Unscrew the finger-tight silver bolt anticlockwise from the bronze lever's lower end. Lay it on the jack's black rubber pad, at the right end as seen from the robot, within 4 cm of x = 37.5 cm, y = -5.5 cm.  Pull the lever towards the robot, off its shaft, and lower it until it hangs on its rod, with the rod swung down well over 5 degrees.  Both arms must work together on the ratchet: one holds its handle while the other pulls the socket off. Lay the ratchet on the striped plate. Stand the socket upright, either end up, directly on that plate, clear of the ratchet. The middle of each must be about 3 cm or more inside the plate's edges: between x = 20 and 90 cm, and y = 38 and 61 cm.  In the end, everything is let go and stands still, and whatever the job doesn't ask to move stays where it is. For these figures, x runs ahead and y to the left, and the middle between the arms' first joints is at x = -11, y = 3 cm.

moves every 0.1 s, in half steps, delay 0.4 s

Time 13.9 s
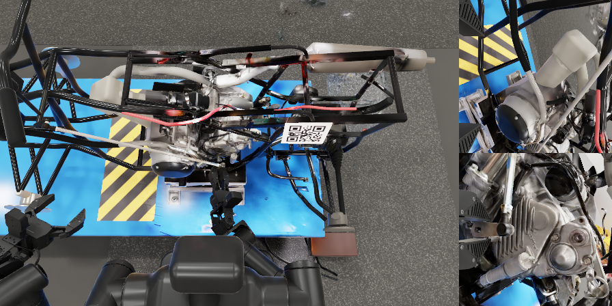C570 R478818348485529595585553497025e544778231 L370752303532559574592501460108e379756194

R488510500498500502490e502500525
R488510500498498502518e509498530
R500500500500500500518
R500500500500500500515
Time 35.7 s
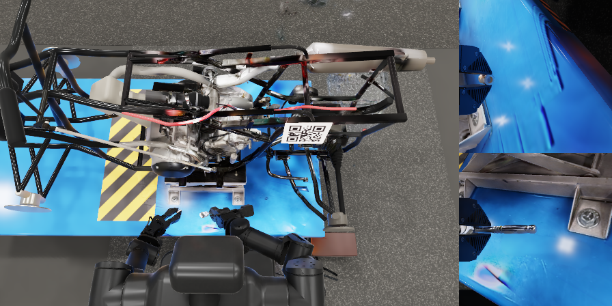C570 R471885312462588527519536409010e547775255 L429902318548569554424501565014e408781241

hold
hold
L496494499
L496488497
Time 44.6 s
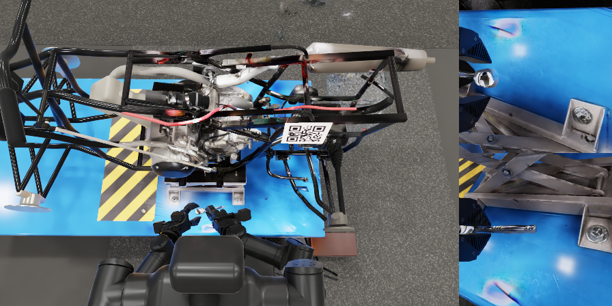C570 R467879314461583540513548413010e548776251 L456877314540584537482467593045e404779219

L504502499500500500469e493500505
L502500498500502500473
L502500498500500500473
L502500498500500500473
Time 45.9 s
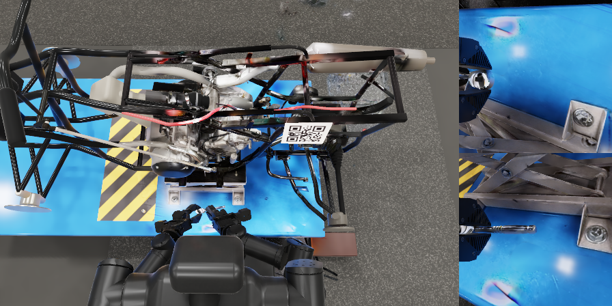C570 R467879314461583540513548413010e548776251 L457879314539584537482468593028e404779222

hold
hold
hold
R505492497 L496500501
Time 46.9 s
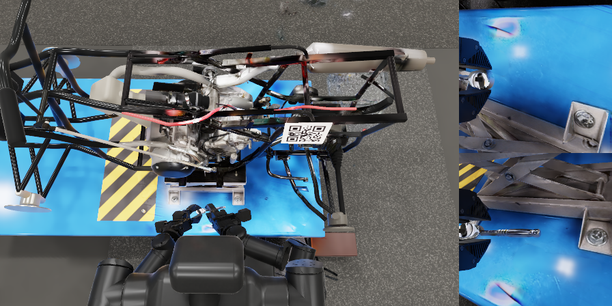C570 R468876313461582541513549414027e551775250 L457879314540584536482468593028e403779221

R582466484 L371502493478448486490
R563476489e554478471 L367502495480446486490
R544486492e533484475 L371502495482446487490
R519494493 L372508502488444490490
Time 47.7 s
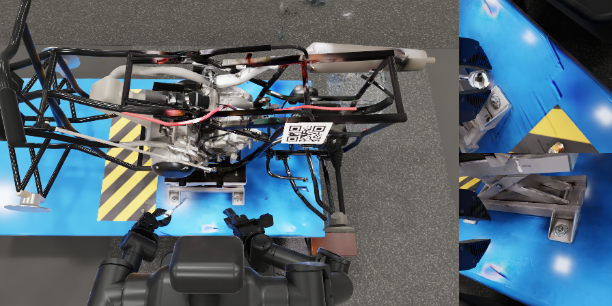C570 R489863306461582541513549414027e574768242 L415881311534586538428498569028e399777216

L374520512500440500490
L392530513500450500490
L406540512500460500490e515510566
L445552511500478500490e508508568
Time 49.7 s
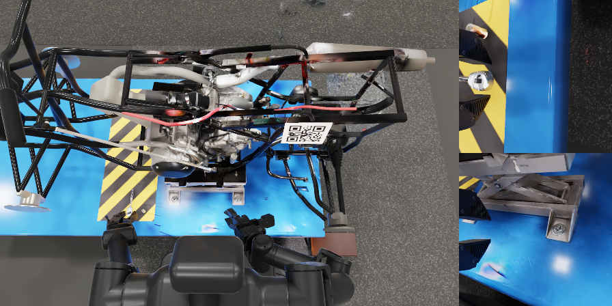C570 R490863306461583541513549414027e575768241 L367903315501587550400501500042e404780241

L500450490
L499430486
L497420485
L498418487
L500440490
L499460494e490494468
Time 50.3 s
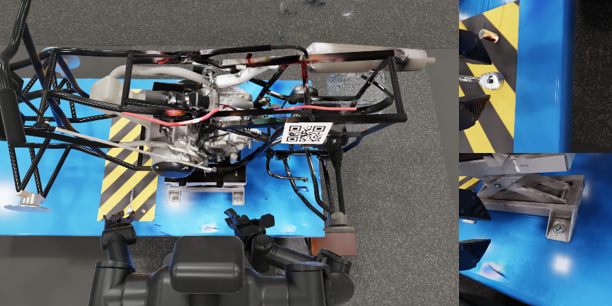C570 R490863306461583541513549414027e575768241 L367895314501587550400502500042e407781234

L501482494e487496481
L499494496
hold
hold
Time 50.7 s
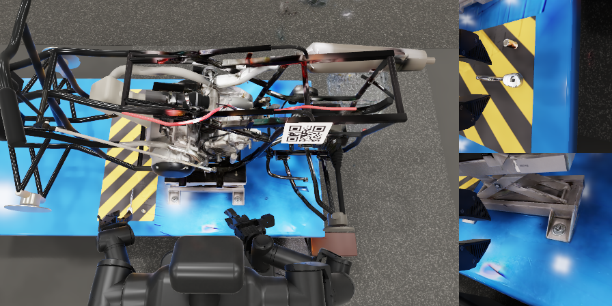C570 R490863306461583541513549414027e575768241 L366882312501586550400502499042e410781224

hold
hold
hold
hold
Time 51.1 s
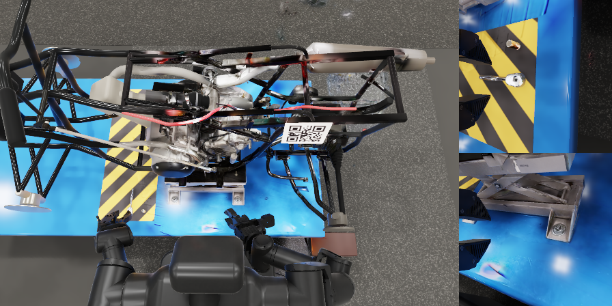C570 R490863306461583541513549414027e575768241 L366880312501586551400501499042e408780222

hold
hold
hold
hold
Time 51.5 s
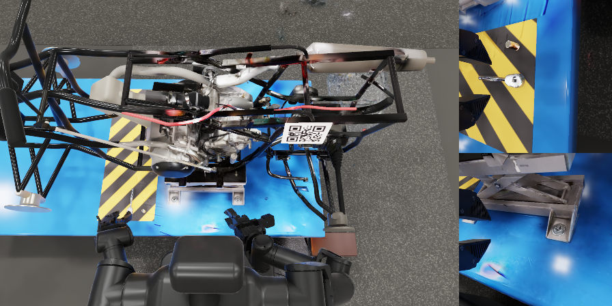C570 R490863306461583541513549414027e575768241 L366880312501586550400501500042e408780222

hold
hold
hold
hold
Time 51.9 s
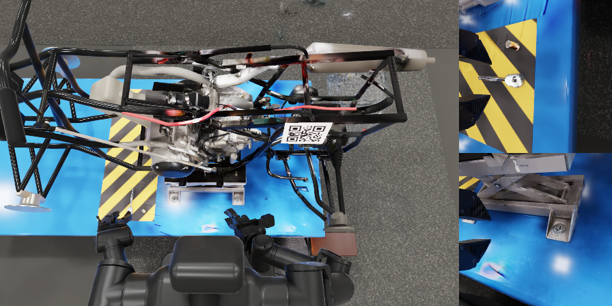C570 R490863306461583541513549414027e575768241 L366880312501586550400501500042e408780222

hold
hold
hold
hold
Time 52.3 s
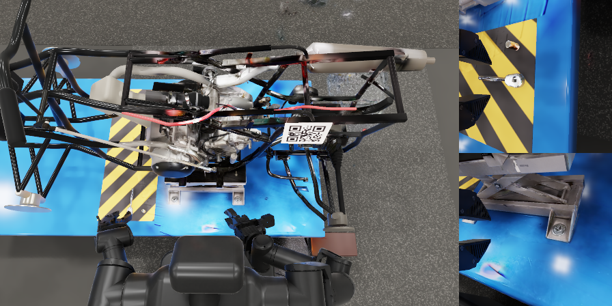C570 R490863306461583541513549414027e575768241 L366880312501586550400501500042e408780222

done
